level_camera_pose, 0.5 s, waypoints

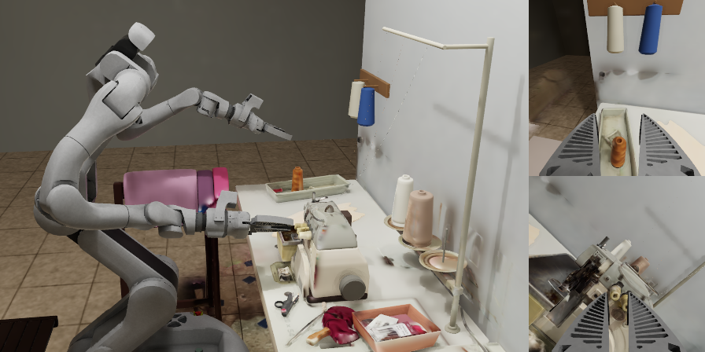R 66 716 1543, 99 10 13, 16 -70 -69, 32. L 80 632 2213, 86 43 27, 31 -1 -95, 73. Camera 904, 0 34 94, 100 0 0
R517679636599510513516430431032 L520658803586543527531499405073

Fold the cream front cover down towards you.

R513685634596521517527417450042 L520658803586543527530499405075
